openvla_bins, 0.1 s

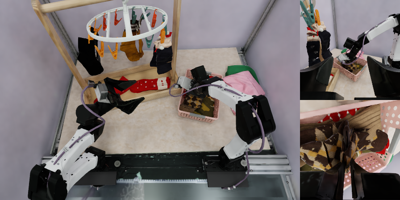R 273 -40 1006, -2 3 100, 33 -94 3, 12. L -53 -38 710, 82 -53 -20, 40 79 -47, 83. Camera 955, -4 -48 -88

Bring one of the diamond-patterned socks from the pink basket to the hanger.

128 128 128 129 129 127 0 128 128 128 128 128 128 243
